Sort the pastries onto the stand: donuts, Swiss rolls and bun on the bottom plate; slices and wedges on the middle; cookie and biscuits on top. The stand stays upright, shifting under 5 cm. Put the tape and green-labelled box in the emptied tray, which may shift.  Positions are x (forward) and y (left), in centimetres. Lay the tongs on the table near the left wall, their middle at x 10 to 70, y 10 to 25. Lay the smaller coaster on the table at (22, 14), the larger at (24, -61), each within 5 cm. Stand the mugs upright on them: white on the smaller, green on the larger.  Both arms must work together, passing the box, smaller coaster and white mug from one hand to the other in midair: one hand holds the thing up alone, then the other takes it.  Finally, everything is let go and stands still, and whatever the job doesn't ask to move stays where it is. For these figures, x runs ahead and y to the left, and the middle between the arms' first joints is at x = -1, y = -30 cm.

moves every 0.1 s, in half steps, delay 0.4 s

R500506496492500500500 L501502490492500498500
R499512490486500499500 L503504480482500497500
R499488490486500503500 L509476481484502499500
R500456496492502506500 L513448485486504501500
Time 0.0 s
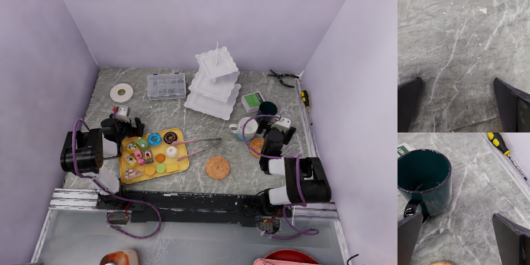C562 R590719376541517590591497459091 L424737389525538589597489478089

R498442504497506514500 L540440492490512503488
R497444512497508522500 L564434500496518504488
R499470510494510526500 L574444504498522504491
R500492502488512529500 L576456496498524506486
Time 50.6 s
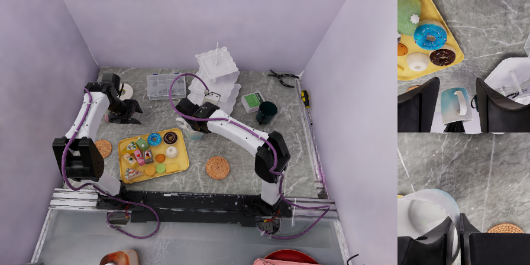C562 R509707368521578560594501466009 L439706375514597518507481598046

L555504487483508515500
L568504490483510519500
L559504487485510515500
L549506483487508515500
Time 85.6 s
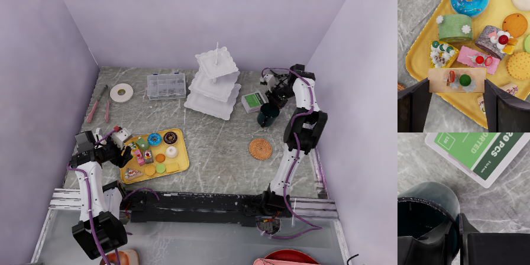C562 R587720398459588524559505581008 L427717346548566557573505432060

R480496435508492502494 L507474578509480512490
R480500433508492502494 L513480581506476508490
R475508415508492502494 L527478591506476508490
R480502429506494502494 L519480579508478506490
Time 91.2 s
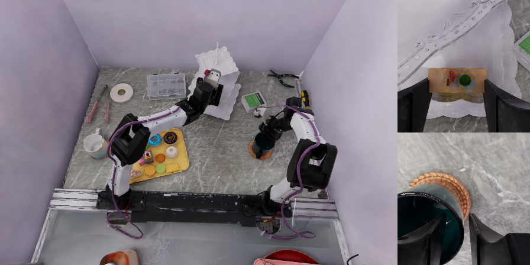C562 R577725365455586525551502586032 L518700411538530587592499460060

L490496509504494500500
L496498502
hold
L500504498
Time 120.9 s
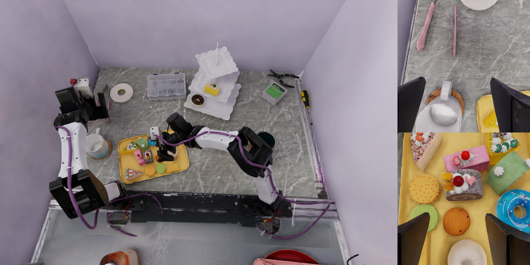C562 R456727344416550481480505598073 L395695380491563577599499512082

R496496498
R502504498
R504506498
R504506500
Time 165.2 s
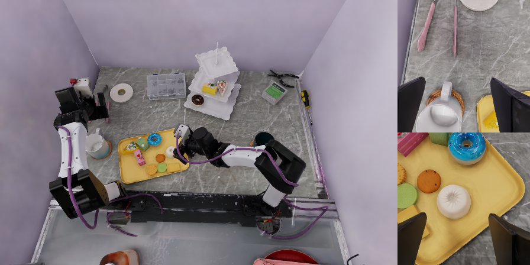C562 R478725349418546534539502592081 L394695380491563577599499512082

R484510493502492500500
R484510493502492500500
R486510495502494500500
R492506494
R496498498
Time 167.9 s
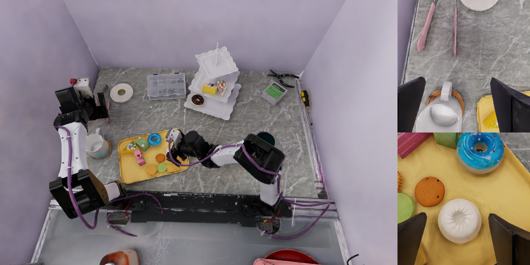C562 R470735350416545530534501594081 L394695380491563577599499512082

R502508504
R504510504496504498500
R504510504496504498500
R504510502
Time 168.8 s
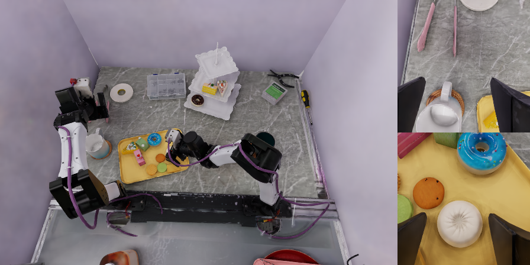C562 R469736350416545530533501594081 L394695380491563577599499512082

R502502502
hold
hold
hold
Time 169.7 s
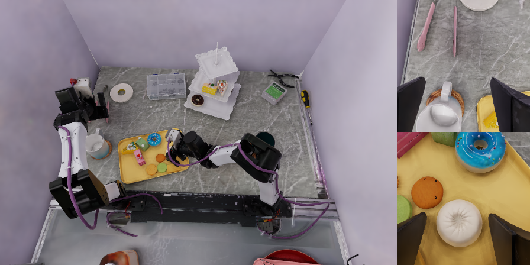C562 R469736350416545530535502594071 L394695380491563577599499512082

R500500500500500500492
R510496495500500496490
R520492491498500494490
R533470486
R545448481
R545436481502500500490
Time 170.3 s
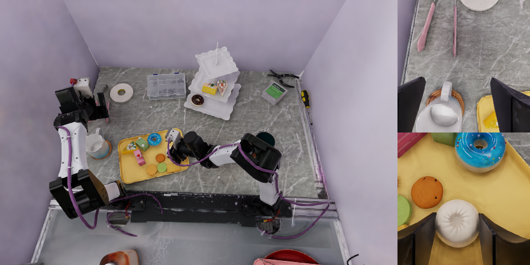C562 R469736350416546530535502594053 L394695380491563577599499512082

R539438486504500504490
R529468490
R526498493
R521512491
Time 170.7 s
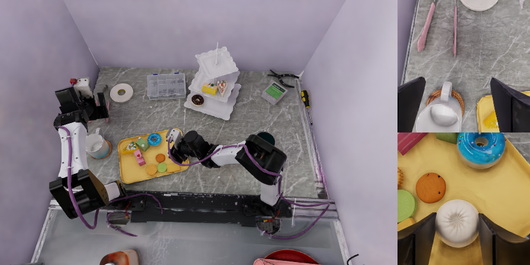C562 R472730348417547530535502594053 L394695380491563577599499512082

R521510491
R520508493
R518506493
R514500495
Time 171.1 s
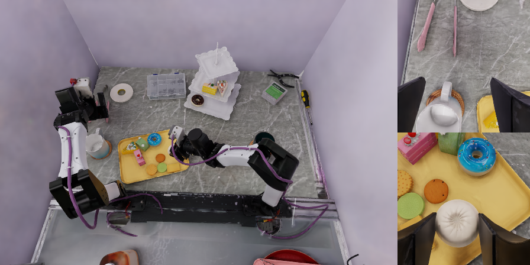C562 R473725348416545531535501594053 L394695380491563577599499512082

R506492498
R500488500
R498494498
hold
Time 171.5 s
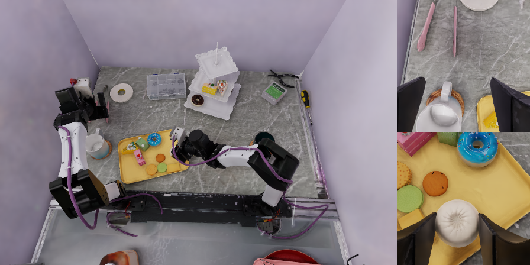C562 R476728347417547531536502593053 L394695380491563577599499512082

hold
hold
hold
hold
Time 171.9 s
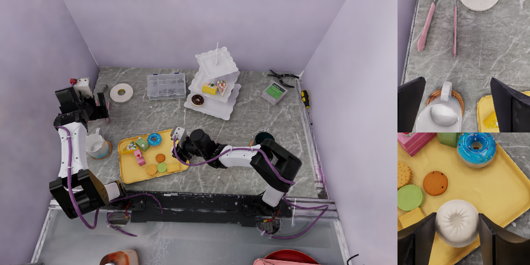C562 R476726347417546531535501594053 L394695380491563577599499512082

R504500502494494502490
R510498503490488505490
R531494524484490507490
R549490543478494507490
R542492536480496505490
R544488534480500507490
R542480532480502509490
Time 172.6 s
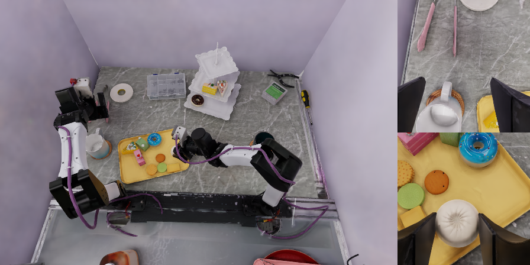C562 R477726349415545527533505594053 L394695380491563577599499512082

R550474539477504513490
R540476532481506511490
R542476532483508511490
R542474530486506509490
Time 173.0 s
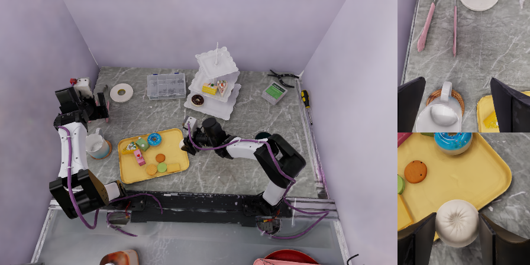C562 R486726356414545525535514593053 L394695380491563577599499512082

R554472537487508511490
R548476533488508509490
R548476535496508506490
R548476531502506506490
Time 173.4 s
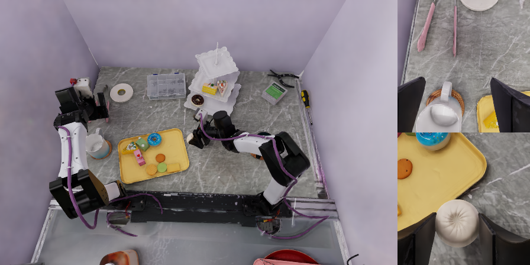C562 R495725363414543527539522590053 L394695380491563577599499512082

R558476539506508506490
R552478535508506504490
R556484531514506501490
R558486527518504499490
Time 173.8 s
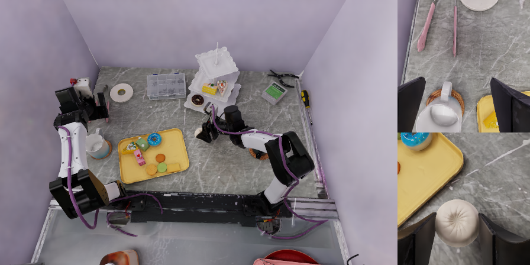C562 R504723369415542532544525586053 L394695380491563577599499512082

R566484528524504497490
R574480540528504498490
R575478546530500498490
R560480539526496500490
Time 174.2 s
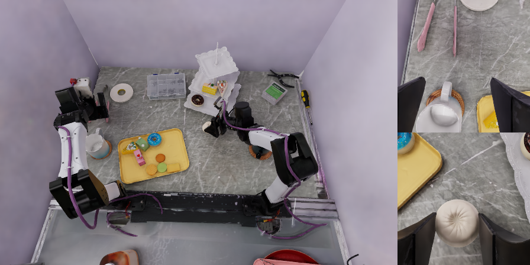C562 R514721376417539539549521584053 L394695380491563577599499512082

R557486543524492503490
R551492551522490505490
R547496555520488505490
R548496565516488507490
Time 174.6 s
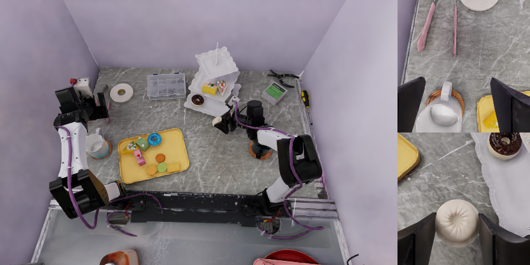C562 R527718383420535548554510583053 L394695380491563577599499512082

R548490571517488511490
R548486573515488513490
R550494573513490513490
R548498571509492514490
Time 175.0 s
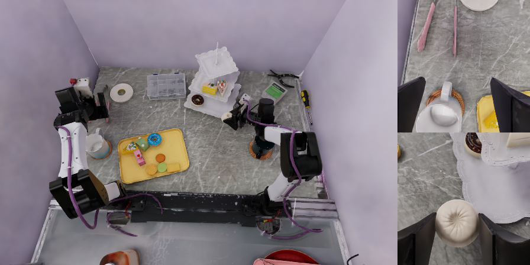C562 R537719389419529550553504585053 L394695380491563577599499512082

R546500569507492512490
R534504570505496510490
R522508571503500510490
R489510559500500508490
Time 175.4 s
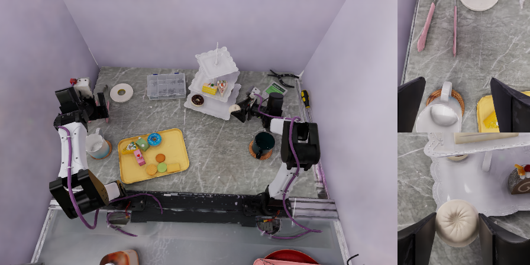C562 R546719401416521551552501585053 L394695380491563577599499512082

R465512550496498506490
R446510543496498504490
R434506544
R438516540498498502490
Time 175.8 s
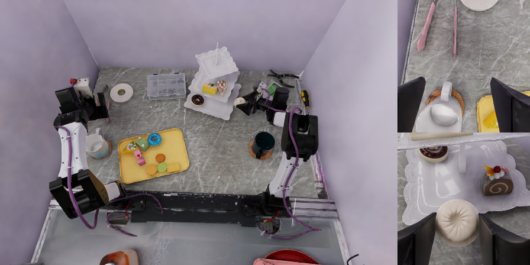C562 R552720411416517552553499585053 L394695380491563577599499512082

R450526537
R466534532
R476536527494504502490
R479530525
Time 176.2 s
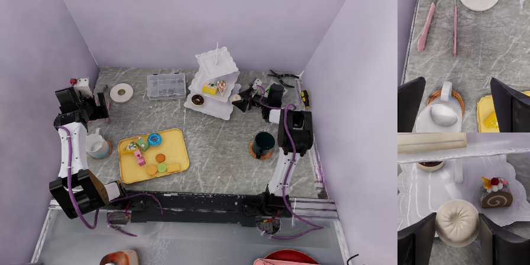C562 R544720415414515550550499587053 L394695380491563577599499512082

R481524523
R483522521
R481522519
R481522519
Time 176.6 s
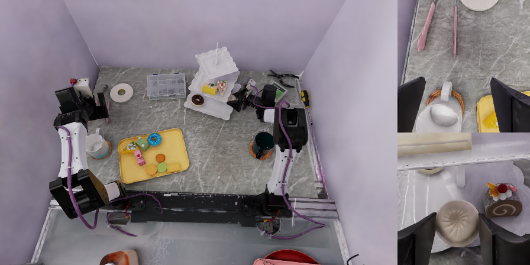C562 R541725417414515549550500587053 L394695380491563577599499512082

R481522517
R483522517494502502490
R485516517494502502490
R487514515494502502490
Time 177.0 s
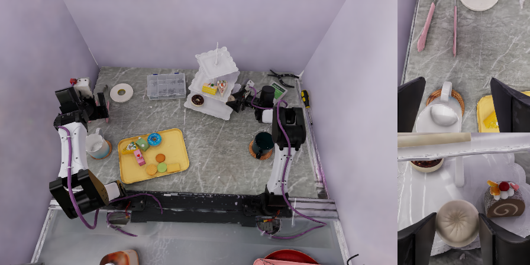C562 R540727418415515550550499586053 L394695380491563577599499512082

R487510515
R487510515
R487510515494500500519
R487510515494500500519
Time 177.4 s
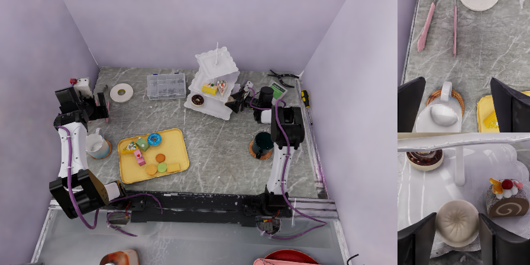C562 R540729418415515550550500586053 L394695380491563577599499512082

R489512511494500500516
R494516500492502500500
R498516496492502500500
R502510498
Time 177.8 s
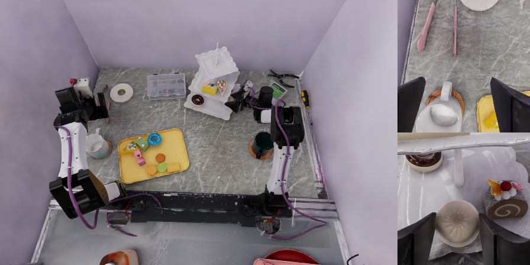C562 R539728420414514550550499587070 L394695380491563577599499512082

R502506498
R502504498
hold
hold
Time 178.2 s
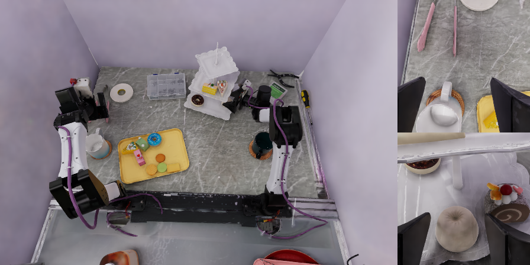C562 R538730420415515550551501586071 L394695380491563577599499512082

hold
R502496496
R504492492498498500500
R509480487
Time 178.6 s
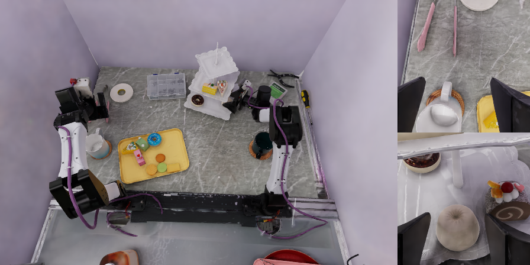C562 R538730420415516550551502586071 L394695380491563577599499512082

R515466483
R529450476502496500500
R538432468506494500500
R560428456510494499500
R575438448510494499500
R570456436500494498500
R556470427490492499500
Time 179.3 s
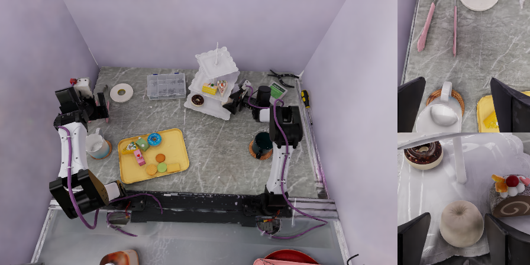C562 R539730418415518548550507586071 L394695380491563577599499512082

R517464413480490497500
R490454402474486498500
R468446398472484496495
R456444396472482494495
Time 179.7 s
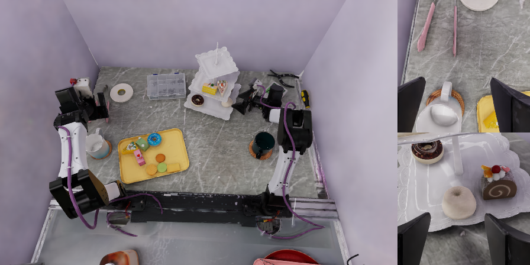C562 R551724413416520550552507585071 L394695380491563577599499512082

R452456407474484496500
R453458409473486492500
R459454414475490489500
R463450418477492487500
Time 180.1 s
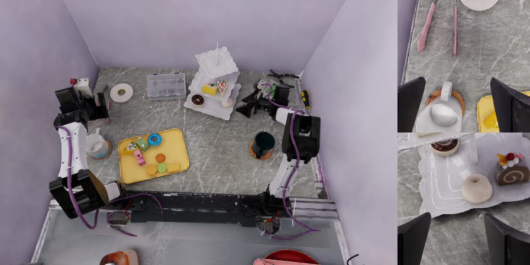C562 R550717402414527544549517585067 L394695380491563577599499512082

R454442429485494479500
R444438437490496473500
R457452456497498476500
R450470471501504476493
